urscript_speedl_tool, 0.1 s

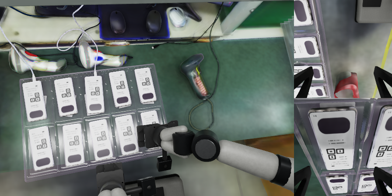R 130 704 76, -10 95 29, -98 -6 -17, 89. L -4 637 -94, -2 100 2, 15 2 -99, 89. Camera 772, 15 96 26, 99 -15 0

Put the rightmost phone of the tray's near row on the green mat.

speedl(in_tool([0.010, -0.007, 0.015, 0.07, -0.05, -0.15]), a=5) # right
rq_move(3) # right
speedl(in_tool([0.000, 0.000, 0.000, 0.00, 0.00, 0.00]), a=5) # left
rq_move(2) # left
